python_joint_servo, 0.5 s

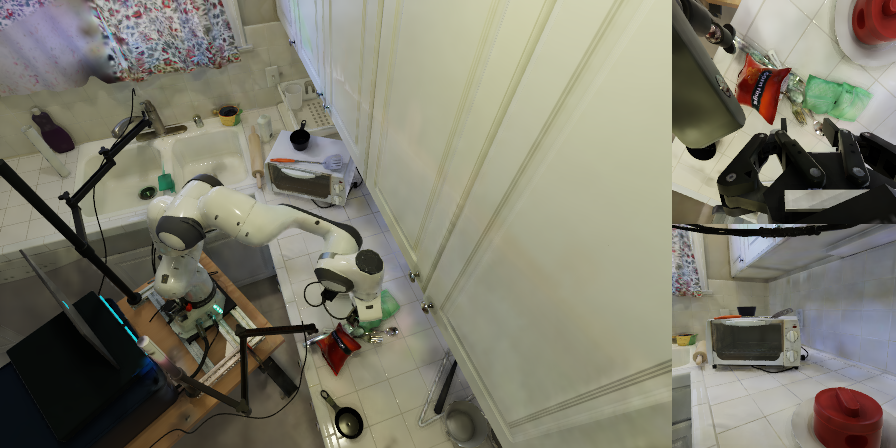R joints -49 11 -12 -107 3 118 19, 305 -525 180, -1 1 -100, 99 16 -1, 54. Camera -72 -787 1290, 42 42 -81, 70 -71 0
arm.servo_j([-0.851, 0.185, -0.210, -1.863, 0.048, 2.053, 0.339])
arm.gripper.move(0.054)

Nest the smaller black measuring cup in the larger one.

arm.servo_j([-0.938, 0.302, -0.253, -1.732, 0.103, 2.010, 0.226])
arm.gripper.move(0.053)
